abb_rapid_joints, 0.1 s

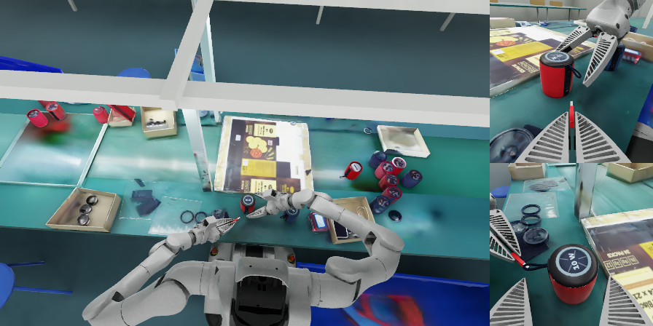R joints -24 -60 -74 -115 43 -28 26, 434 32 60, 13 72 -68, 98 -19 -1, 118. L joints 122 56 -7 -126 -35 9 -20, 339 124 45, 54 -66 -52, -74 -67 9, 6. Camera -106 44 1336, 53 3 -85, 9 -100 2
T_ROB_R: MoveAbsJ [-24.4,-60.1,-74.3,-115.5,43.1,-27.7,26.2], vmax, fine, tool0;
T_ROB_R: g_MoveTo 118.0;
T_ROB_L: MoveAbsJ [122.2,56.3,-6.6,-126.5,-34.6,8.9,-19.9], vmax, fine, tool0;
T_ROB_L: g_MoveTo 6.4;

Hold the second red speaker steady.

T_ROB_R: MoveAbsJ [-19.2,-52.3,-75.3,-98.7,33.2,-16.3,47.3], vmax, fine, tool0;
T_ROB_R: g_MoveTo 119.4;
T_ROB_L: g_MoveTo 0.0;
